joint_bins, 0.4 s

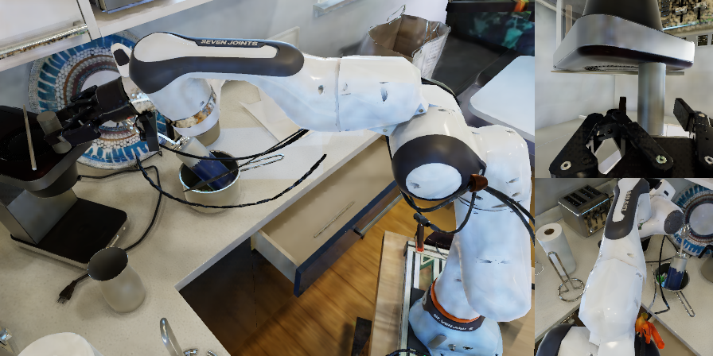R joints 2 22 4 -80 75 154 -84, 855 117 392, 80 51 -30, -54 84 -1, 62. Camera 295 501 824, 22 -65 -72, -95 -32 0

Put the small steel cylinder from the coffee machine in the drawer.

127 128 129 128 128 128 128 181
